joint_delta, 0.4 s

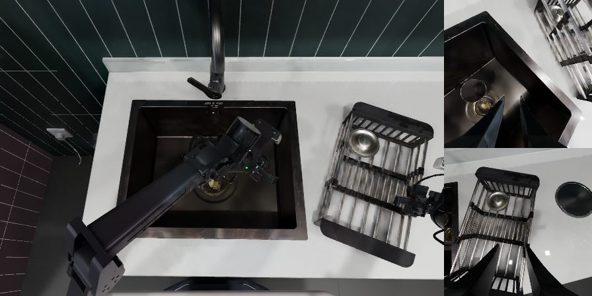R joints -36 72 67 -49 -15 -18, 293 -454 153, 59 -13 -80, -21 -98 0, 44. L joints -45 129 115 -39 10 -5, 397 -127 55, 27 -54 -80, -69 -68 23, 28. Camera 152 -36 758, 37 2 -93, 1 -100 -1

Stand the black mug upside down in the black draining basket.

R503489497498488494499 L548534463524508648501
